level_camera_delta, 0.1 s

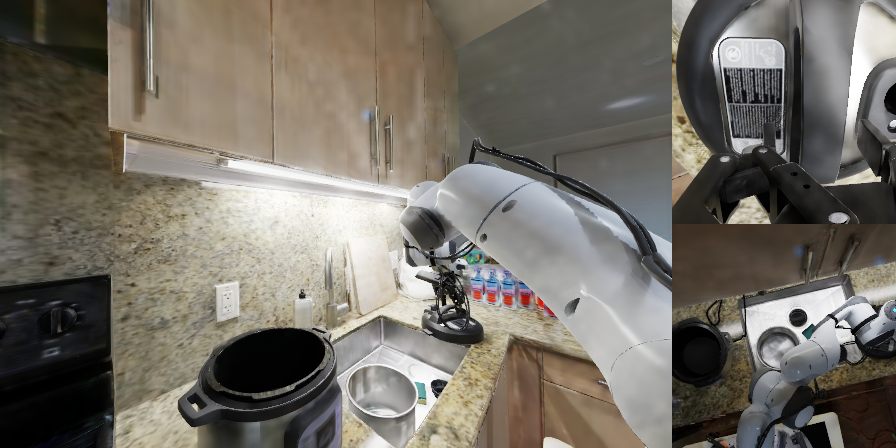R 468 346 879, 19 98 6, -36 1 93, 56. Camera 436, 0 -1 100, 100 2 0

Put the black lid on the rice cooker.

R500500503500500500499
